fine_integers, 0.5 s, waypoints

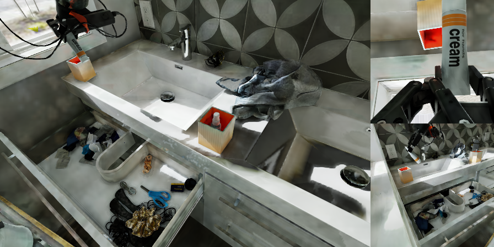R 563 213 188, 7 63 -77, -98 18 6, 36. Camera 111 -489 444, 62 35 -71, 44 -89 -5
56261,21274,18758,-16253,19942,6501,3636

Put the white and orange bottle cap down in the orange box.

57148,23734,19308,-13697,17050,8140,0
